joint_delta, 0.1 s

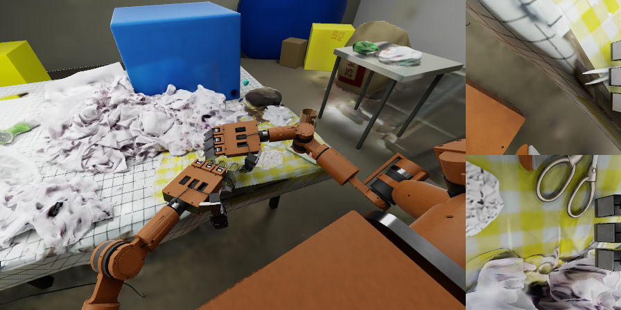R joints 135 -54 -117 -63 122 62 -107, 584 -302 27, 22 -31 -93, -96 -25 -14, 84, tips -130 -39 142, -188 -137 128, -166 -167 124, -139 -192 113. L joints -101 -104 -53 91 -30 -31 -148, 406 -145 37, -25 10 -96, 95 -13 -27, 109, tips -133 42 141, -203 167 114, -176 195 112, -148 221 102. Torso joints 444. Base. Head -29 43. Camera 74 -27 611, 64 -35 -68, -49 -87 -2

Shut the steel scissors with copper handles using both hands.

R501497499502499500498493t500498499i506505500m507505503r507505502 L500500500500500500500499t500500500i500501500m500500501r500500500 E500500
